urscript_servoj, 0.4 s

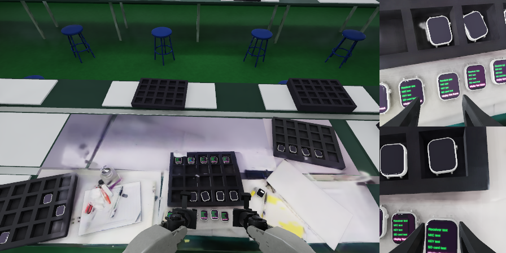R joints 5 -36 45 92 -66 -20 -37, 382 -170 47, 47 7 -88, -4 -99 -10, 37. L joints -3 31 -49 -96 62 28 -35, 373 59 76, 42 -22 -88, -16 -97 17, 45. Torso joints -36. Base. Camera 157 62 976, 62 -1 -78, -1 -100 1
servoj([0.0932, -0.6324, 0.7803, 1.6133, -1.1598, -0.3485, -0.6473]) # right
rq_move(151) # right
servoj([-0.0510, 0.5379, -0.8477, -1.6670, 1.0777, 0.4934, -0.6192]) # left
rq_move(126) # left
set_torso([-0.036])
set_base([0.000, 0.000, 0.0000])

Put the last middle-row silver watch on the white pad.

servoj([0.0932, -0.6260, 0.7896, 1.5858, -1.1478, -0.3312, -0.6303]) # right
rq_move(181) # right
rq_move(128) # left
